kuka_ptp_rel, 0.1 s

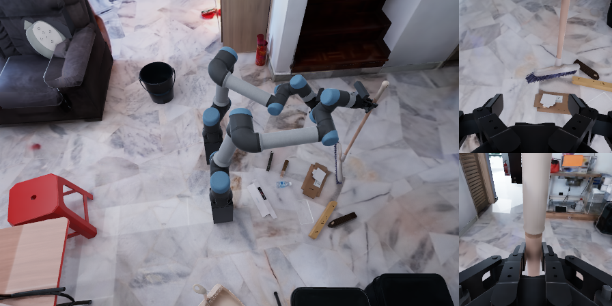R joints -184 -73 64 -150 -83 -3, 785 -144 949, 93 6 -36, 6 -100 0, 18. L joints -215 -85 94 -139 -80 2, 643 22 710, 61 -21 -76, -49 -86 -16, 85. Camera -50 -978 1971, 8 53 -84, 99 -14 0

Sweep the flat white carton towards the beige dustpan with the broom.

R: GRIP(0.0)
L: PTP_REL {A1 -0.89, A2 2.75, A3 -2.06, A4 -4.27, A5 0.88, A6 -1.20}
